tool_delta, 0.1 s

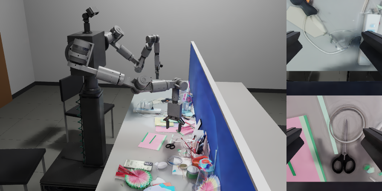R 210 844 1620, -1 100 0, 87 1 -50, 74. L 128 648 2245, 4 100 -1, -9 -1 -100, 74. Camera 917, 0 34 94, 100 0 0

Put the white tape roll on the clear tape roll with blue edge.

R499496521500500500459 L500500500
